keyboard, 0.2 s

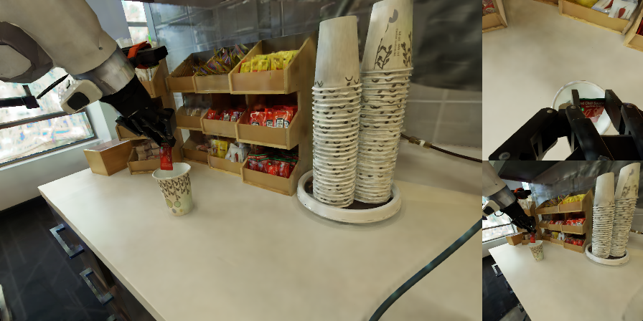R -193 153 518, 17 84 52, 95 0 -32, 32. Camera 342, -4 39 92, 99 11 0

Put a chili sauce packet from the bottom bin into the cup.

> f24 k3 j1 x13
